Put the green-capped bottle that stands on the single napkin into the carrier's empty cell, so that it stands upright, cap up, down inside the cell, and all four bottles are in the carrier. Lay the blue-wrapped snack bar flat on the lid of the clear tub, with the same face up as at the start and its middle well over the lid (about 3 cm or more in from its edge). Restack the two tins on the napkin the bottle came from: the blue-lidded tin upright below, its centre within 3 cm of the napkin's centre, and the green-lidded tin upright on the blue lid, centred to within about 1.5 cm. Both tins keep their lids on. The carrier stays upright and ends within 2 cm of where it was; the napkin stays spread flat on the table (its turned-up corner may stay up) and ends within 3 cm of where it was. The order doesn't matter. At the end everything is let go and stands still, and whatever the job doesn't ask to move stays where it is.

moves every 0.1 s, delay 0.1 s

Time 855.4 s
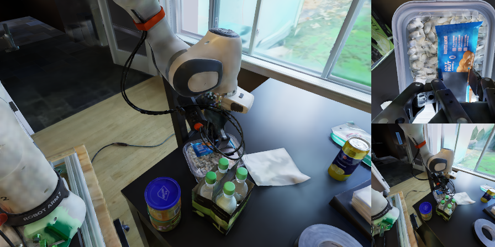C541 R516633367498600498471502596039e442484335

R504502502503500498490
R504503502503500499490
R503503501
R501503500
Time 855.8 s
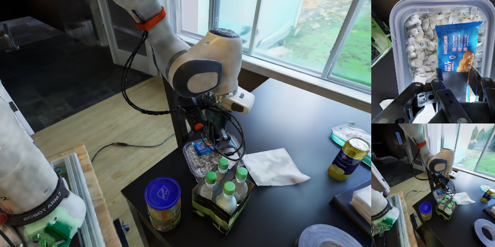C541 R517633368499600500472500596039e442484335

R501502500
hold
hold
hold
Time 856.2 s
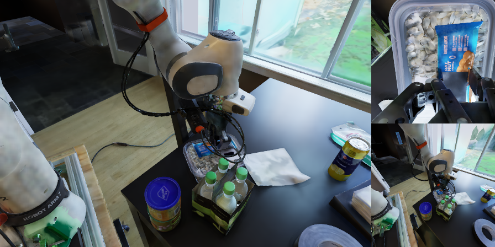C541 R517633368499600500471499596039e443485335

hold
hold
R500499500500500500540
R500499500500500500540
R500499500500500500540
